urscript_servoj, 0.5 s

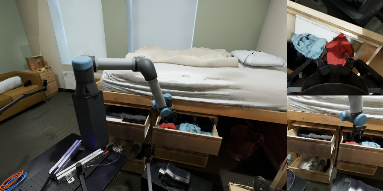R joints -226 4 65 -169 -92 99, 580 -425 -446, 10 -15 -98, -56 81 -18, 70. Camera -632 -750 413, 80 42 -42, 46 -89 0
servoj([-3.9507, 0.0683, 1.1362, -2.9507, -1.5989, 1.7255])
rq_move(46)

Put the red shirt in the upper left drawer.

servoj([-3.9360, 0.1092, 1.0833, -2.9377, -1.6060, 1.7658])
